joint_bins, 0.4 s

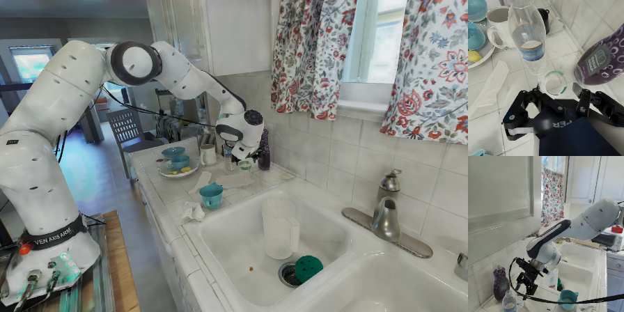R joints 9 43 -3 -95 65 141 68, 717 164 71, 23 57 -79, 93 -38 -1, 81. Camera 171 -684 532, 46 80 -39, 85 -52 -8

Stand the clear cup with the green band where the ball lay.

125 128 132 127 126 130 128 235
